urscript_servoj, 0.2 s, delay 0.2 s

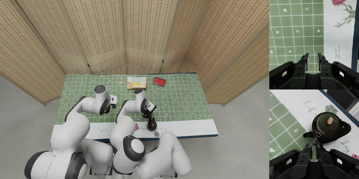R joints -64 -55 98 -146 48 112 73, 309 -134 86, -28 -33 -90, -78 62 2, 8. L joints -12 -33 6 -165 5 133 34, 323 210 209, 0 0 -100, -100 0 0, 20. Camera -87 -7 1261, 49 1 -87, 3 -100 0
servoj([-1.1207, -0.9542, 1.7189, -2.5407, 0.8330, 1.9607, 1.2779]) # right
rq_move(232) # right
servoj([-0.2145, -0.5737, 0.1063, -2.8872, 0.0786, 2.3184, 0.6012]) # left
rq_move(196) # left

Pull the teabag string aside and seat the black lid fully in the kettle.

servoj([-1.1455, -0.9614, 1.8028, -2.5027, 0.8694, 1.9987, 1.3085]) # right
rq_move(255) # right
rq_move(195) # left
